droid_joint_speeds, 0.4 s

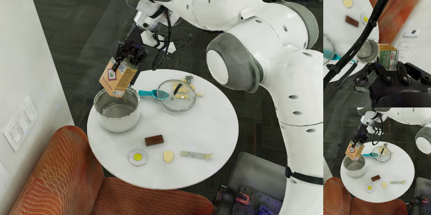R joints -24 36 -13 -84 48 109 -25, 657 -274 258, 31 53 -79, 41 68 61, 51. Camera 186 381 970, 29 -59 -75, -90 -44 0

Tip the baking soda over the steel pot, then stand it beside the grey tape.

[-0.36, 0.18, 0.21, 0.00, 0.54, -0.27, -0.33, 0.88]
